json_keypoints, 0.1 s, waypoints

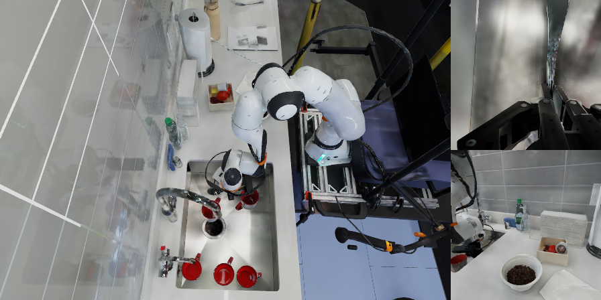R 430 181 -147, 4 -19 -98, -19 96 -20, 8. Camera 419 673 1262, 3 -45 -89, -100 -7 0
{"arm": {"points": [424.8, 204.1, -29.0, 432.2, 167.8, -144.0, 426.8, 194.6, -149.4]}}

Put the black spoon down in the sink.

{"arm": {"points": [421.3, 203.1, -26.7, 427.8, 170.7, -142.5, 423.8, 190.0, -146.3]}}
